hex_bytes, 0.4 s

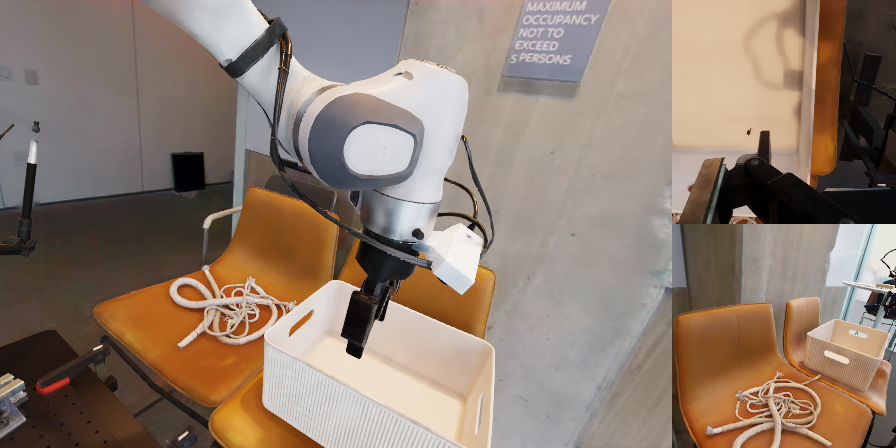R 86 299 381, -2 100 4, -44 3 -90, 85. Camera 562, 5 34 94, 99 -14 0

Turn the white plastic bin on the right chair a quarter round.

7FC803805800800800011
